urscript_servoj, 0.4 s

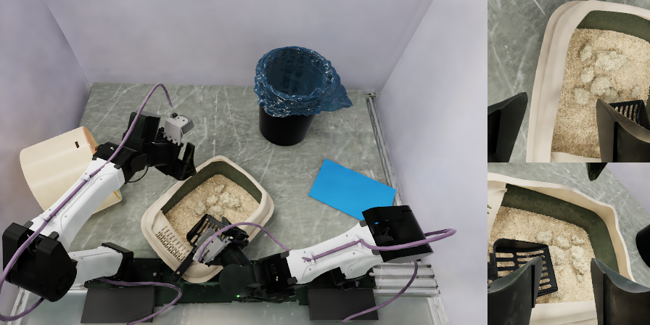R joints 102 82 40 20 66 -8, 84 40 189, 81 56 -16, 56 -67 48, 51. L joints -21 70 56 -34 20 5, 269 140 185, 47 -54 -70, -60 -77 20, 70. Camera -182 -1 965, 51 -3 -86, -1 -100 3
servoj([1.7889, 1.4324, 0.6915, 0.3486, 1.1547, -0.1456]) # right
rq_move(103) # right
servoj([-0.3693, 1.2185, 0.9737, -0.5979, 0.3426, 0.0888]) # left
rq_move(49) # left

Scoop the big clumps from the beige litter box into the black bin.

servoj([1.9493, 1.6769, 0.6880, 0.8073, 1.2834, -0.5504]) # right
rq_move(125) # right
servoj([-0.3556, 1.3482, 1.0790, -0.7093, 0.3899, 0.2376]) # left
rq_move(71) # left
